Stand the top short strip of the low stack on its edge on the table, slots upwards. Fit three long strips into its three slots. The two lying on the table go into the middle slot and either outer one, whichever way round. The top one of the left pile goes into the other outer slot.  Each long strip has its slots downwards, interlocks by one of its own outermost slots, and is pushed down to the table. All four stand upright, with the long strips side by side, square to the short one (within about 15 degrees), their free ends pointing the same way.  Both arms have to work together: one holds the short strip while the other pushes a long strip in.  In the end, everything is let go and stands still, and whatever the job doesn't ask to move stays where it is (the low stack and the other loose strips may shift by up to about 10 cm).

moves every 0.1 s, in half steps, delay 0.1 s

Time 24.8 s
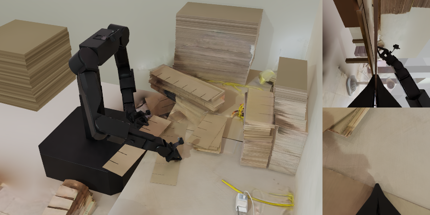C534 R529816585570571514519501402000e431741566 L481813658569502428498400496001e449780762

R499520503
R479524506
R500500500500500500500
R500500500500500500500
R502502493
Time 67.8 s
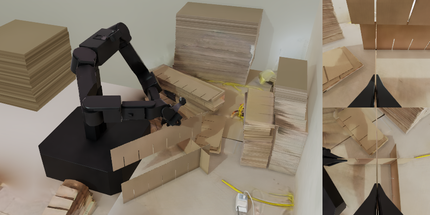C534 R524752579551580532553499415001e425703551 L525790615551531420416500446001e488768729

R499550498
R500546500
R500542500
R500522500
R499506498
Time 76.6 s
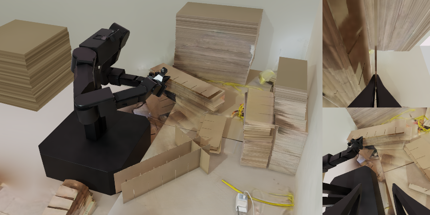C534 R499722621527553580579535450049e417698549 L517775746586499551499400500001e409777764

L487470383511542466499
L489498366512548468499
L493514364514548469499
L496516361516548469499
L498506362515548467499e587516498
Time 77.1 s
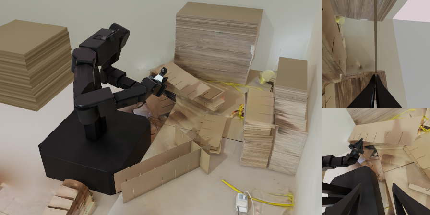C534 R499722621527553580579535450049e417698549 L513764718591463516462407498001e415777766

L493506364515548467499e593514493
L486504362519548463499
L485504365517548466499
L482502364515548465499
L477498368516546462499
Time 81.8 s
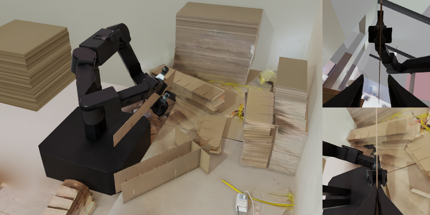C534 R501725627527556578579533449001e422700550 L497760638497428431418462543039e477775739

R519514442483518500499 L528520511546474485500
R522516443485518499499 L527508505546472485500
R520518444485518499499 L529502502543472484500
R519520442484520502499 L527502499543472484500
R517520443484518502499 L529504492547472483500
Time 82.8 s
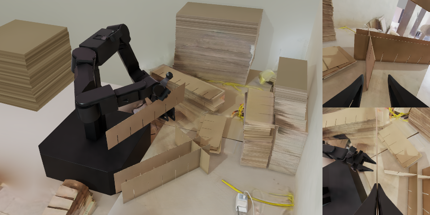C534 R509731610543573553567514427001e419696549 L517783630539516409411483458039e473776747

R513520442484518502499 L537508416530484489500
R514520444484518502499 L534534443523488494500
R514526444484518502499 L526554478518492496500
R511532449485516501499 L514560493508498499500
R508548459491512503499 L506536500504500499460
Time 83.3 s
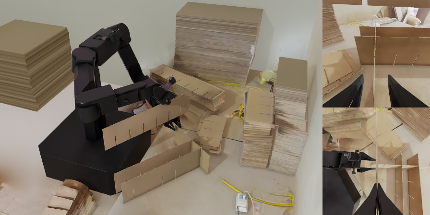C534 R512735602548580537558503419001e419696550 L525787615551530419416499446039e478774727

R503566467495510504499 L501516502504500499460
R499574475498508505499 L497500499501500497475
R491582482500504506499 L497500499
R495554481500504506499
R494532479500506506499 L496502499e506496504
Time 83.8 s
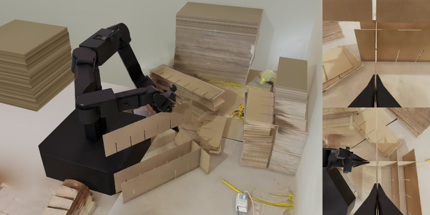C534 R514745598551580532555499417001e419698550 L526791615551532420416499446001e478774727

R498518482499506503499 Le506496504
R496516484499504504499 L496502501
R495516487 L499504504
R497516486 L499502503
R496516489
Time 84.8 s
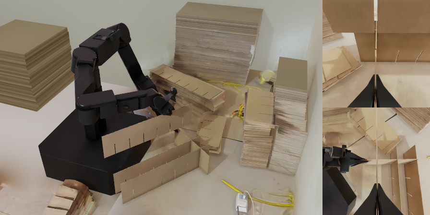C534 R514748596549581531554500416001e419699550 L525791614551531420416500446001e479774727

L503500503
L503502503
L503502503
R497510499 L503500503
R497520499499502498499
R497538497
R496546499
R497552499
R502554499
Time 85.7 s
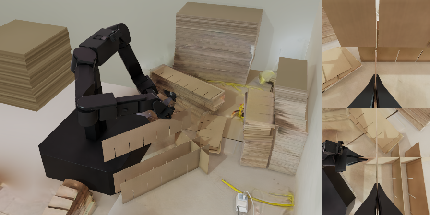C534 R513755596550581531553499415001e419702550 L525791614551531420416500446001e479774727

R501552502
R502548506
R503528508
R505510507
R507496508
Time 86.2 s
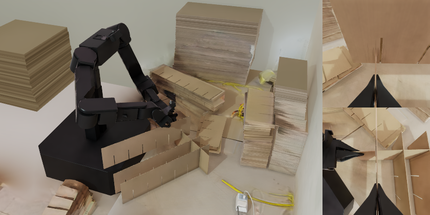C534 R512766595550582530552500415001e420705550 L525791614551531420416500446001e479774727

R507494508
R507494508
R508494510
R507494508
R506494504
R503496501
R502496499
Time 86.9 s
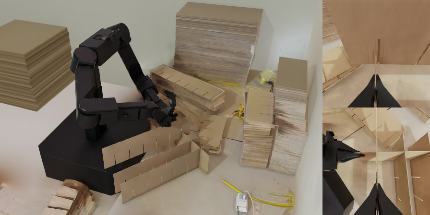C534 R513766596550581530553500415001e421706551 L525791614551531420416500446001e479774727

hold
R504506501
R506516504497498499499
R505528502
R499540503
R494556502
R494560502
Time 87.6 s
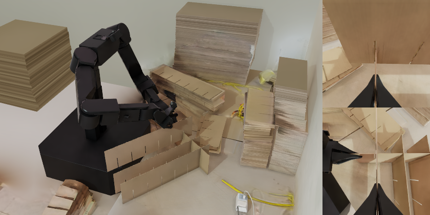C534 R515769596552580530553497415001e422708551 L525791615551531420416500446001e479774727

R492570503
R494582500
R492578501
R494570500
R495550498
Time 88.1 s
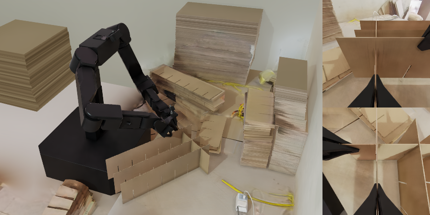C534 R515784597551580530554497416001e425714553 L525791615551531420416500446001e479774727

R493542498
R493526498
R493516498
R493508498501500502529 L499498498498500501529
R493506498501500502529 L499498498498500501529
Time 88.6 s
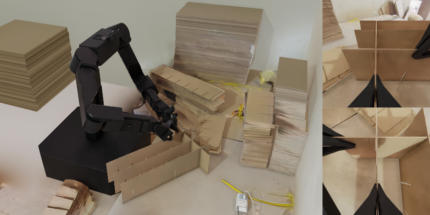C534 R515789596551581530554498416005e426716554 L525791615551531420416500446004e479774728

R487488494501500502521 L487488516500500500521
R481472488 L476480534
R470444483 L461464561
R461422476 L454460577
R470402475 L458456565
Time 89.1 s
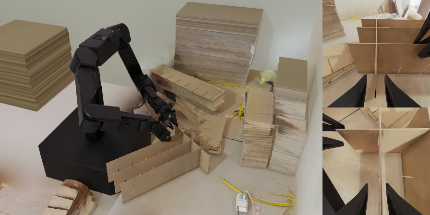C534 R510786595548582530554500416029e423714553 L520788622551533420416500446028e477775734

R472400481 L466458547494502496500e491500552
R472422489 L480470522496500495500e501496527
R478438491 L488486509
R488462496 L489496498
R495478498 L493494498
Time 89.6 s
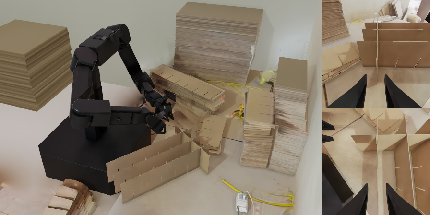C534 R504771591549582530554499416029e413705549 L516783631552532420416500446028e475776744

R496486499 L495494498
R497486499 L496498499
R497486499
R497486499
R497488497
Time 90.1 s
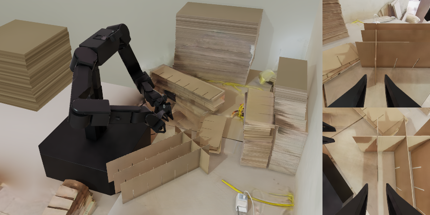C534 R504769591549582531554499416029e412705549 L515782630551531420416500446028e475776744

R499494498
hold
hold
hold
hold
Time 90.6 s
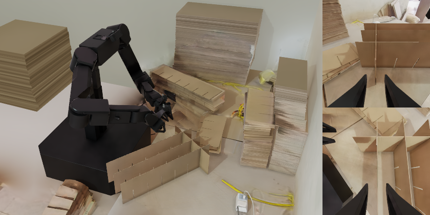C534 R504769590550581530554499416029e412704549 L515782630551531420416500446028e475776744

hold
hold
hold
hold
hold
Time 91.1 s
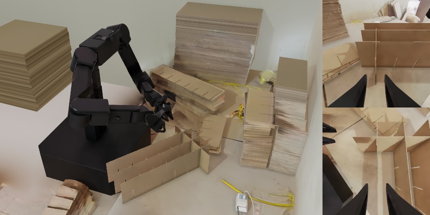C534 R504768590550581530554499416029e412704549 L515783631551531420416500446028e475776744

hold
hold
hold
hold
hold
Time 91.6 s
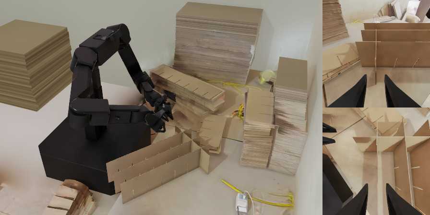C534 R504768590550581530554499416029e412704549 L515783631551531420416500446028e475776744

done
